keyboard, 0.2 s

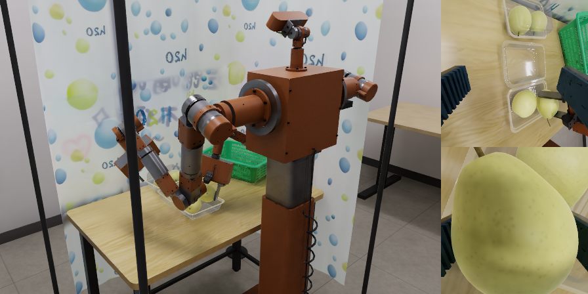R -57 732 1430, -23 96 -16, -91 -15 39, 76. L -284 608 1390, 20 75 63, 70 -56 44, 80. Camera 802, 0 34 94, 100 0 0

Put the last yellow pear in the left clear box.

R> a2 f11 s1 x6 L> x1
